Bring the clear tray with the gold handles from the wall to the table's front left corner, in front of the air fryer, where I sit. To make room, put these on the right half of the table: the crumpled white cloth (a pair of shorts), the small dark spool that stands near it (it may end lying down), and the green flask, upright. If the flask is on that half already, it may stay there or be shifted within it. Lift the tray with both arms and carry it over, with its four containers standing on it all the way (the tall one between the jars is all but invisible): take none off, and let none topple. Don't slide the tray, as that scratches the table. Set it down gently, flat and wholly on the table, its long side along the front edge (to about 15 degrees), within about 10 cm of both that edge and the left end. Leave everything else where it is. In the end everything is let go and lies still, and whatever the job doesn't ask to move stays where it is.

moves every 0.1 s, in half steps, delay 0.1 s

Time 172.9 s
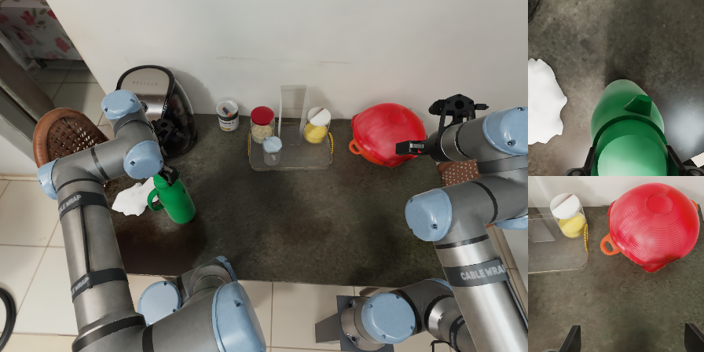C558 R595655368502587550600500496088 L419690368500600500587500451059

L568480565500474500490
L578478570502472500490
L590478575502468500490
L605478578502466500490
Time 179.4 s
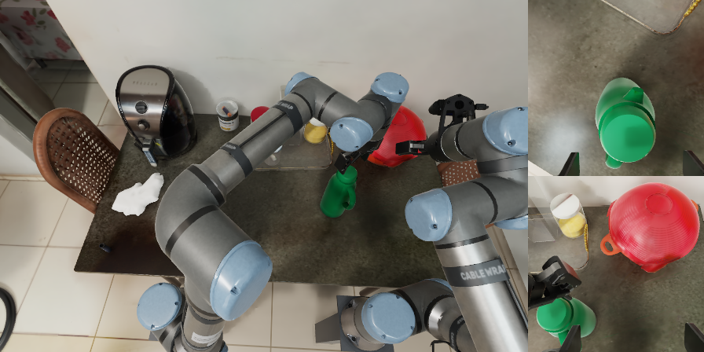C558 R595655368502587549600500496088 L562686376500600500584500554087

L498494500
hold
hold
hold
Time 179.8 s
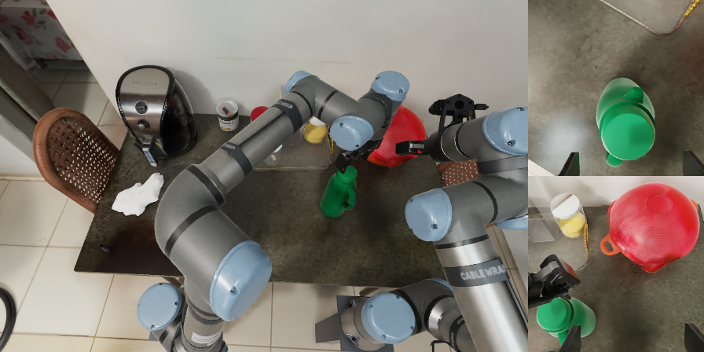C558 R595655368502587549600500496088 L562685376500600500584500554087

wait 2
L495504506500498500500
L478506522500492500500
L452510548500484500500
L414516579500472500500
L375524609498460500500
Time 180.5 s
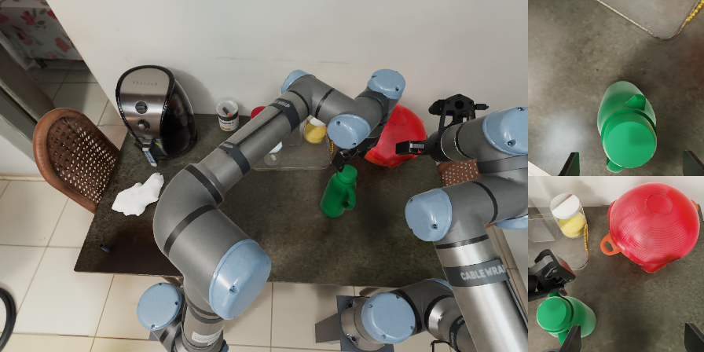C558 R595655368502587549600500496088 L559685378500600500583500556087

L330530634498446500500
L286536652498434500500
L323530621500446500500
L291536624500438500500
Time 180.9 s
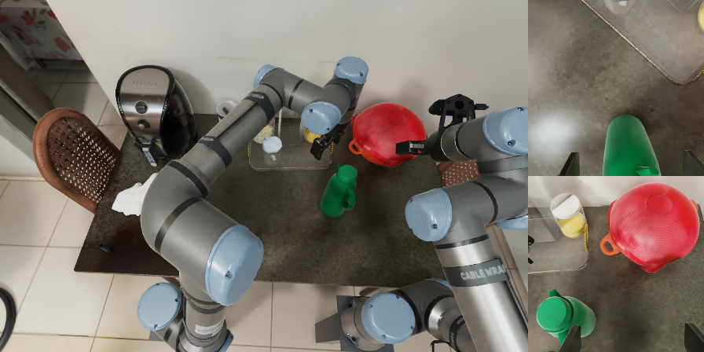C558 R595655368502587549600500496088 L541688393500600500570500572087

L255542623500430500500
L297534597500444500500
L253542597500432500500
L212548588500422500500
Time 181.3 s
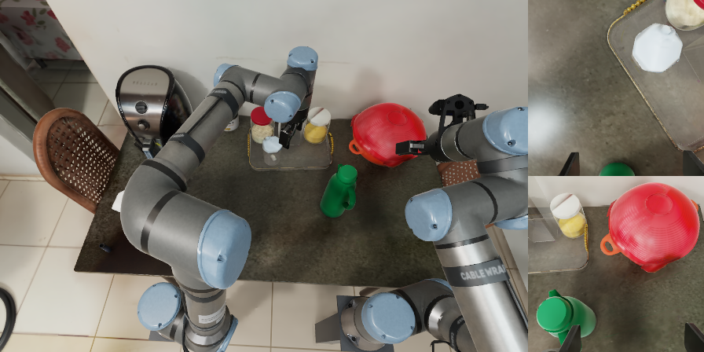C558 R595655368502587549600500496088 L515692408500600500549500587087

L263540566500436500500
L217548553500424500500
L290536531500442500500
L241546519500428500500
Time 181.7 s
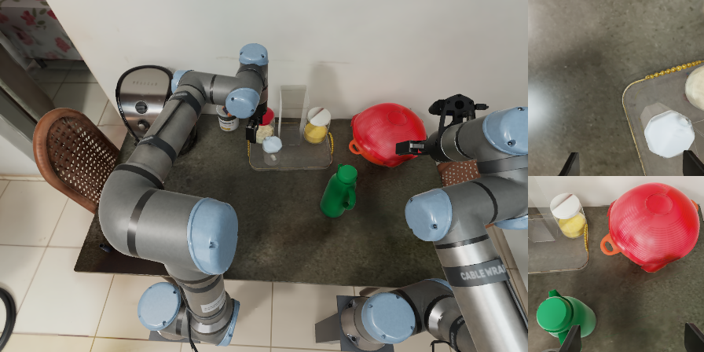C558 R595655368502587549600500496088 L480698418500600500518500598087

L197556499500414500500
L249548493500430500500
L212558466500416500500
L289544467500438500500
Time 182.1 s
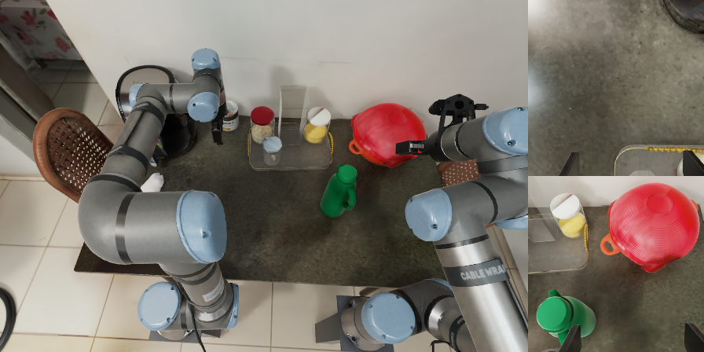C558 R595655368502587549600500496088 L451703419500600500490500600087

L252552440500424500500
L225562406500412500500
L276552416500428500500
L256560386500416500500
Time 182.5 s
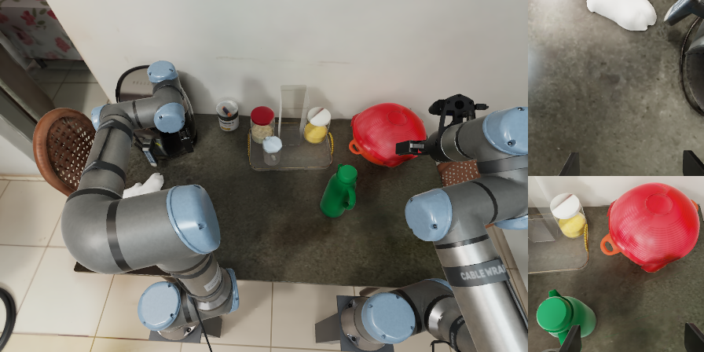C558 R595655368502587549600500496088 L421709413500600500460500592087

L326546410500438500500
L305556378498426500500
L297564346498416500500
L337552369500430500500
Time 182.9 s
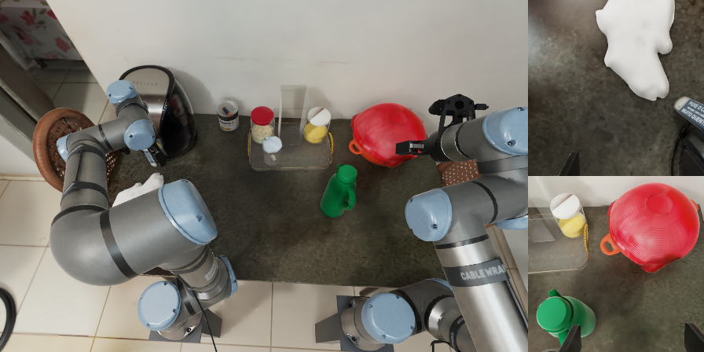C558 R595655368502587549600500496088 L395715400500600500434500575087

L332560341500420500500
L341564322500416500500
L345572300500408500500
L384558339500426500500
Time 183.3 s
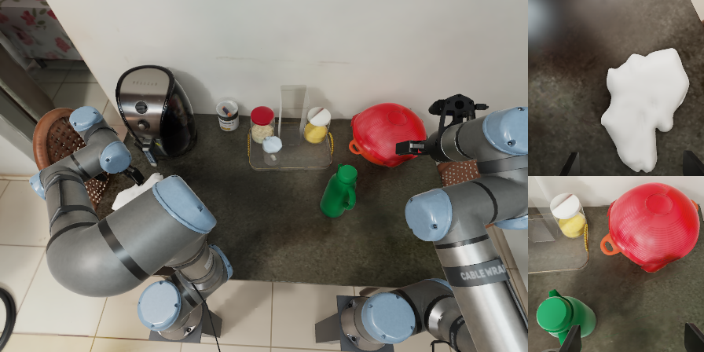C558 R595655368502587549600500496088 L374722381500600500413500549087

L400558334500426500500
L418558334500428500500
L428560329500426500500
L440558330500426500500
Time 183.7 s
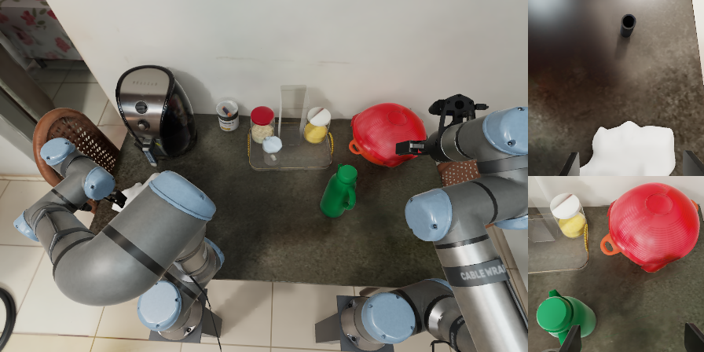C558 R595655368502587549600500496088 L360730361500600500402500519087

L455554345500432500500
L469548366500442500500
L479538393500454500500
L488528425500466500500
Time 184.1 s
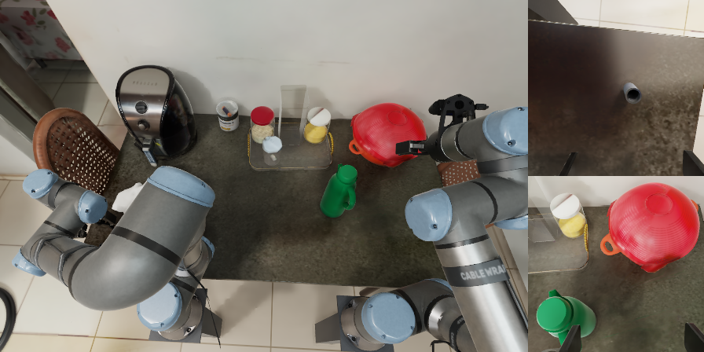C558 R595655368502587549600500496088 L354736342500600500400500490087

L494518452500478498500
L498512474500488498500
L499508486500494498500
L502504494
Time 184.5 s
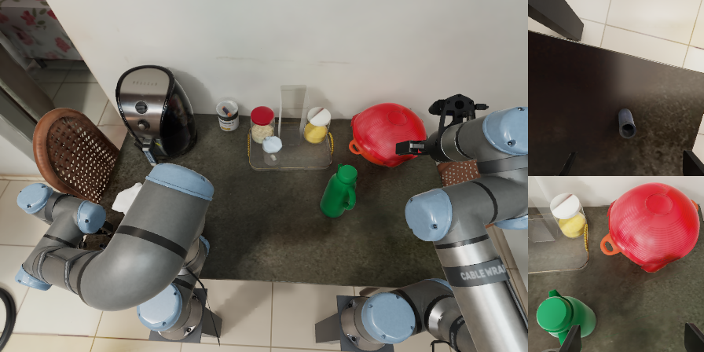C558 R595655368502587549600500496088 L353738334500600500402500479087

L502504498
hold
hold
hold
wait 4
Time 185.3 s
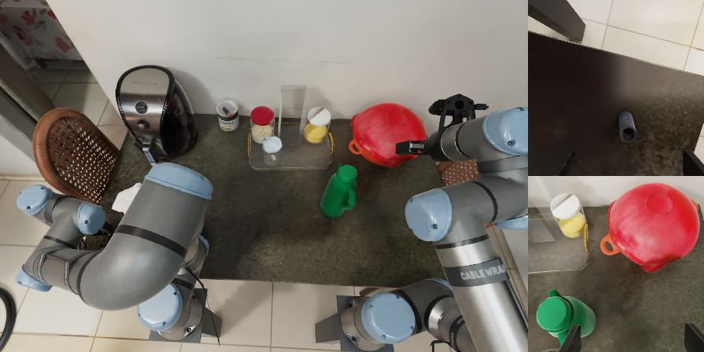C558 R595655368502587549600500496088 L353739334501600500402500478087

hold
L500510498500500502460
L500522496500500502460
L501534492500500502460
L501540490
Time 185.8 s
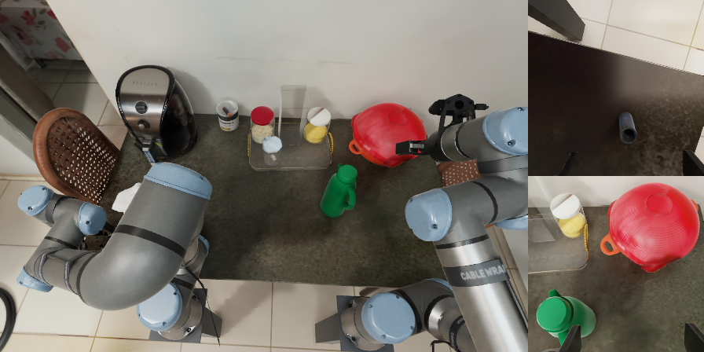C558 R595655368502587549600500496088 L353740334500600500402500478082

L501544490500500500464
L503546488500500500479
L503548490500500500493
L503540490500500500494
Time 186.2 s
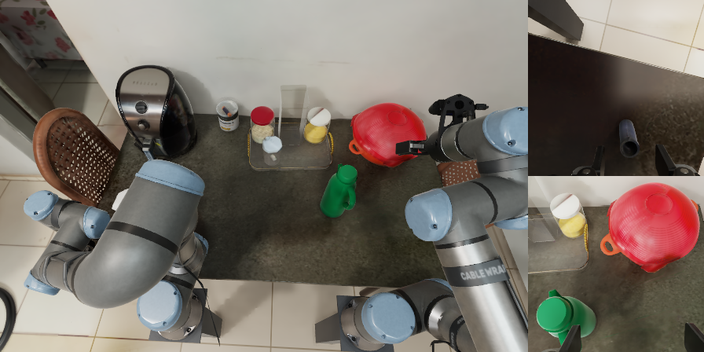C558 R595655368502587549600500496088 L353746333500600500402500479044

L502532494
L500526496
L500518498500500500460
L500512498500500500460
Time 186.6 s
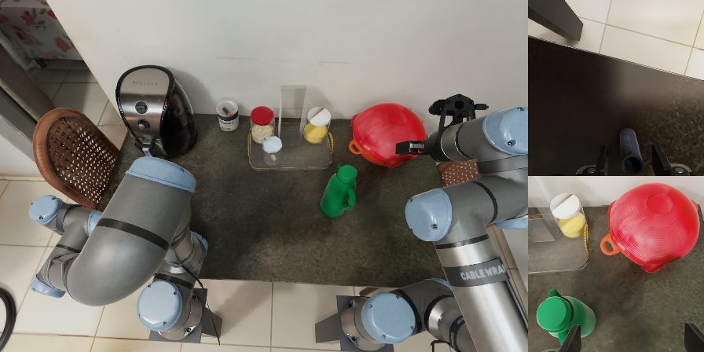C558 R595655368502587549600500496088 L353750332500600500402500479042

L500508498500500500460
L500504498
L500504498500500500468
L500502500500500500482
